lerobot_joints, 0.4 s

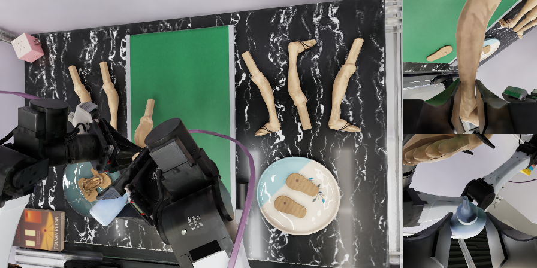R joints 26 118 118 -61 -62 90, 331 42 313, -18 89 -41, -78 -38 -49, 44. L joints -19 127 127 -75 29 -68, 404 51 196, 6 -53 -85, 69 -59 42, 20. Camera 453 -198 705, -1 20 -98, -1 -98 -20
{"right_j1.pos": 25.8, "right_j2.pos": 118.4, "right_j3.pos": 117.9, "right_j4.pos": -60.7, "right_j5.pos": -61.7, "right_j6.pos": 89.8, "right_grip.pos": 50, "left_j1.pos": -19.3, "left_j2.pos": 127.0, "left_j3.pos": 127.4, "left_j4.pos": -75.5, "left_j5.pos": 29.3, "left_j6.pos": -67.7, "left_grip.pos": 23}

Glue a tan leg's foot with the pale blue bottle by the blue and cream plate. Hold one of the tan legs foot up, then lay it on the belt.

{"right_j1.pos": 25.5, "right_j2.pos": 122.5, "right_j3.pos": 119.9, "right_j4.pos": -58.4, "right_j5.pos": -60.5, "right_j6.pos": 90.3, "right_grip.pos": 0, "left_j1.pos": -19.3, "left_j2.pos": 127.0, "left_j3.pos": 127.4, "left_j4.pos": -75.5, "left_j5.pos": 29.3, "left_j6.pos": -67.7, "left_grip.pos": 0}
